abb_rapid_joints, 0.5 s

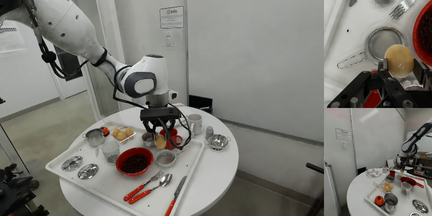R joints 1 41 -15 -100 16 139 -54, 634 -146 144, -3 2 -100, -53 85 3, 39. Camera 149 -517 598, 72 52 -46, 54 -84 -9
MoveAbsJ [0.6,41.5,-15.2,-100.3,15.9,138.9,-54.4], vmax, fine, tool0;
g_MoveTo 38.5;

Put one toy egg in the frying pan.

MoveAbsJ [0.0,43.8,-15.0,-98.0,16.1,140.3,-54.5], vmax, fine, tool0;
g_MoveTo 0.2;
